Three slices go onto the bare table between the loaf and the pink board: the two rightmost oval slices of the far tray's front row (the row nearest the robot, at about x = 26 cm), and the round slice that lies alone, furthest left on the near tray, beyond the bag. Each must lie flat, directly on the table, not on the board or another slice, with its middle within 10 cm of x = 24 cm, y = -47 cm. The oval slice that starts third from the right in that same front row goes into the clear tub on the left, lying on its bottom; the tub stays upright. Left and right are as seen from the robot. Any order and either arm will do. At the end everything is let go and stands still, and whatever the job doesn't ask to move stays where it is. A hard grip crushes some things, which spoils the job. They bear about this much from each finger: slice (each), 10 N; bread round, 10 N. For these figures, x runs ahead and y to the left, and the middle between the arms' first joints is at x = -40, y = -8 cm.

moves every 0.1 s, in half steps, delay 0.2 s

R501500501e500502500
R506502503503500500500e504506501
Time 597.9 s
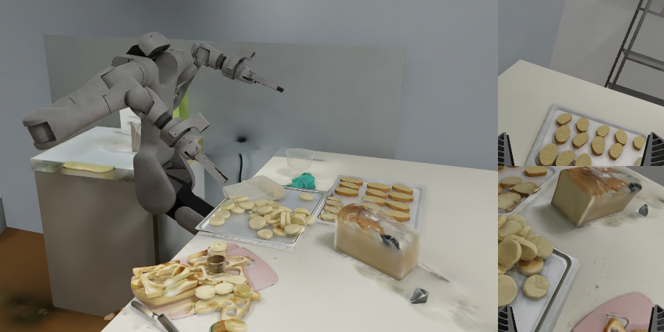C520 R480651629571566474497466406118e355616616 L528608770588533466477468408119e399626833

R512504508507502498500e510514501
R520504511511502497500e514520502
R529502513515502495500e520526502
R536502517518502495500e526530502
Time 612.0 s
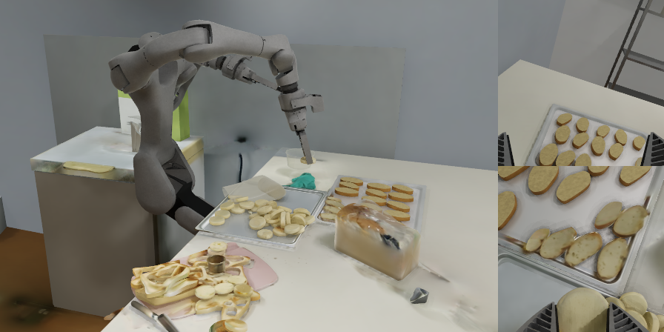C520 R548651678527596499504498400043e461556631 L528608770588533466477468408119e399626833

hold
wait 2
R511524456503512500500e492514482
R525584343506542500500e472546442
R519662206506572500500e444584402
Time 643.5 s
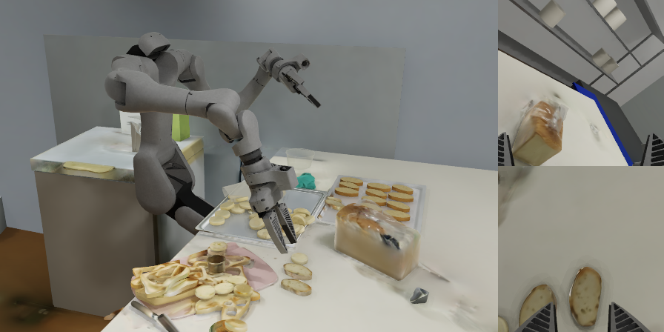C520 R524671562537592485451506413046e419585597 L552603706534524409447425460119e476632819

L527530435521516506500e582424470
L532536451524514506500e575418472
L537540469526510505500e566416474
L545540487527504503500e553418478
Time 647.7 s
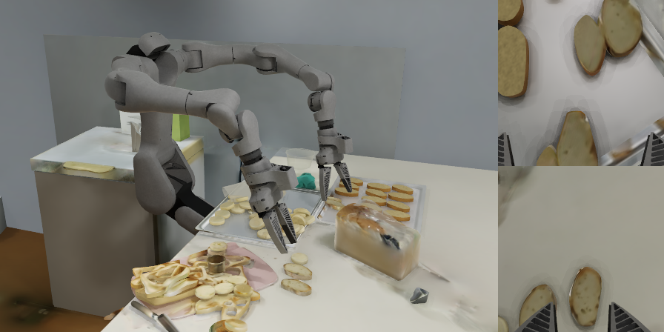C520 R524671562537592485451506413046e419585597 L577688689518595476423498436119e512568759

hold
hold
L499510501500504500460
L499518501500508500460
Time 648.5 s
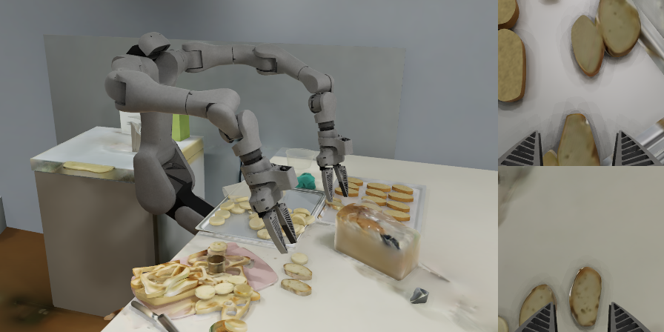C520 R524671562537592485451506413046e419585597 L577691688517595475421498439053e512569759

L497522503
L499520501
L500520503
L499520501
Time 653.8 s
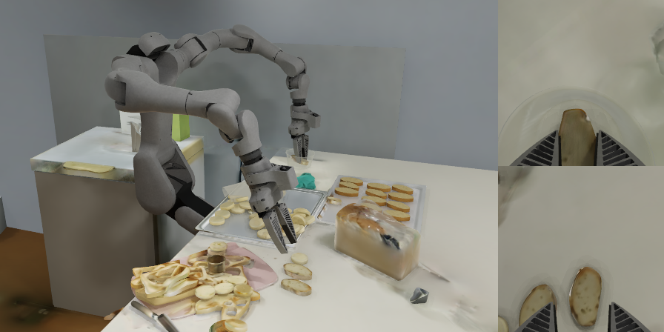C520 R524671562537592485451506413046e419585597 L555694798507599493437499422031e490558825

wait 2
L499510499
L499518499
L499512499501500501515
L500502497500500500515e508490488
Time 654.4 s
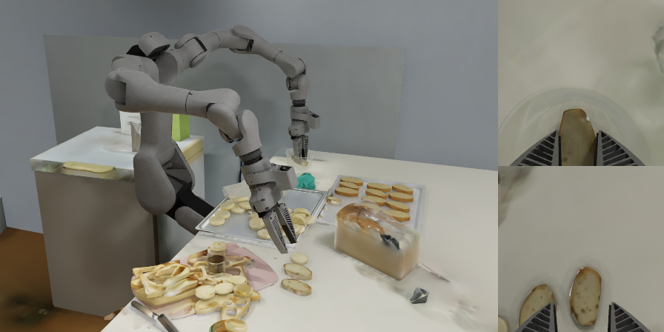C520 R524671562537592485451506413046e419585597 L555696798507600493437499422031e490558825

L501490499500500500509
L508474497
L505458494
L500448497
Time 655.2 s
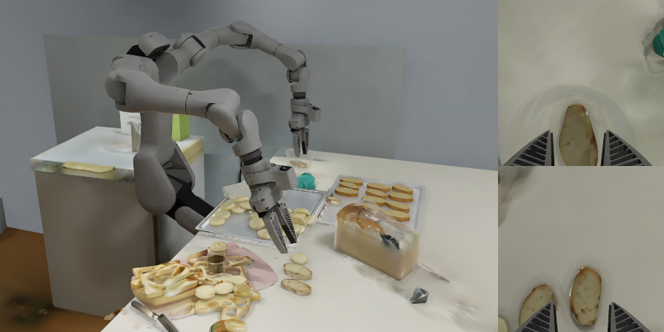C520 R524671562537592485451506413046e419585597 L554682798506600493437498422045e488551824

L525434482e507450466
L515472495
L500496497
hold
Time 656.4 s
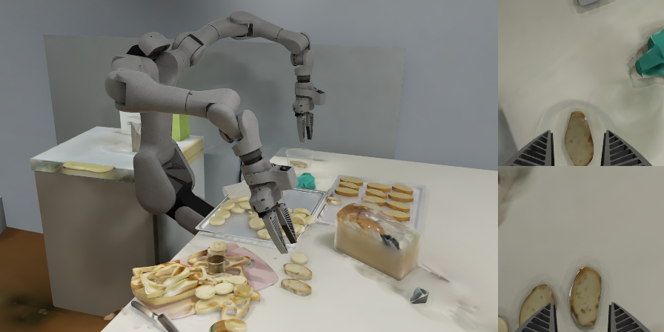C520 R524671562537592485451506413046e419585597 L558669795507600493437499422045e487543821

hold
hold
hold
hold
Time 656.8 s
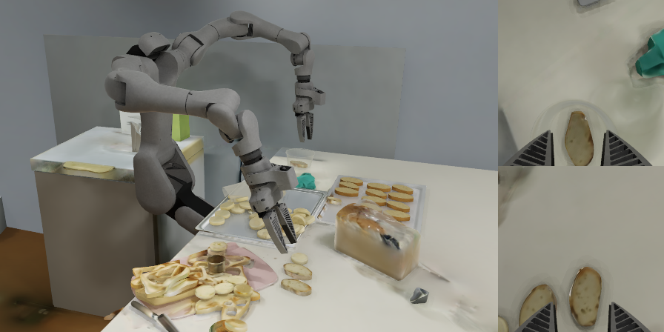C520 R524671562537592485451506413046e419585597 L558669795507600493437499422045e487543821

hold
hold
hold
hold
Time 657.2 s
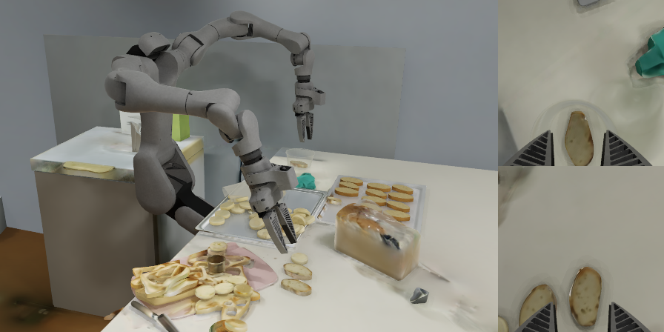C520 R524671562537592485451506413046e419585597 L558669795507600493437499422045e487543821

done
